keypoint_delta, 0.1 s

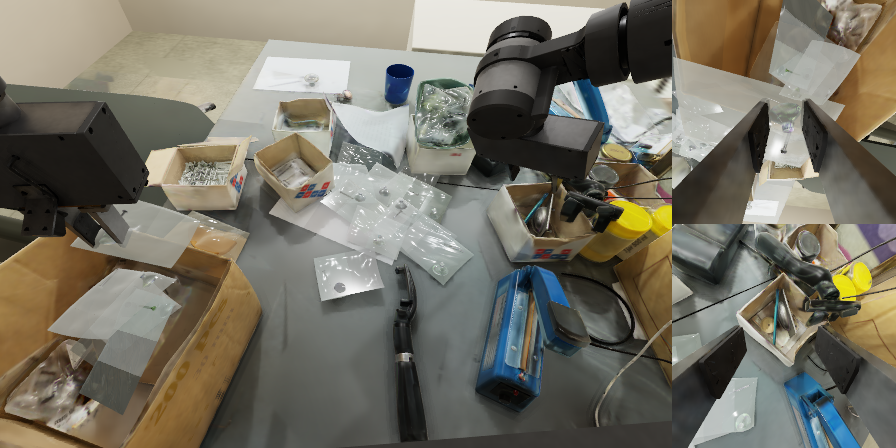R 347 404 394, 54 82 19, 68 -30 -67, 61. L -272 314 215, -1 100 -1, -100 -1 -5, 24. Base. Head -3 54. Camera 585, 0 81 59, 100 0 0

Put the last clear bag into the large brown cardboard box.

R500500500503498497497501503 L483515473525500501476500499 B500500500 E501500
